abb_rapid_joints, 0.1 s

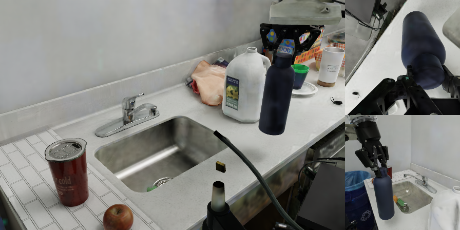R joints -3 -49 -1 -154 -16 111 68, 325 -79 299, 10 -26 -96, 92 40 -1, 42. Camera 116 714 550, 50 -72 -47, -82 -57 0
MoveAbsJ [-2.9,-48.6,-0.8,-153.8,-16.1,111.2,68.4], vmax, fine, tool0;
g_MoveTo 42.3;

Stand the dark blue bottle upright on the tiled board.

MoveAbsJ [5.5,-50.6,4.4,-152.3,-10.4,108.3,65.5], vmax, fine, tool0;
g_MoveTo 2.3;
